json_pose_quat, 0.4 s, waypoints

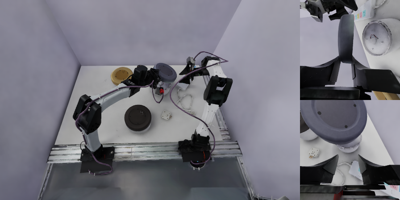R 450 -275 158, 23 92 -33, 97 -24 -1, 69. L 423 -95 240, 49 -80 -36, -13 34 -93, 36. Camera -135 6 857, 51 -5 -86, -8 -100 2
{"right": {"position": [0.450, -0.275, 0.158], "rotation": [0.360, -0.643, -0.500, -0.455], "gripper": 0.069}, "left": {"position": [0.423, -0.095, 0.240], "rotation": [0.173, -0.196, 0.801, -0.539], "gripper": 0.036}}

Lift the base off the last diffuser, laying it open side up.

{"right": {"position": [0.448, -0.242, 0.164], "rotation": [0.278, -0.728, -0.500, -0.378]}, "left": {"position": [0.377, 0.037, 0.242], "rotation": [-0.032, -0.442, 0.679, -0.585], "gripper": 0.000}}
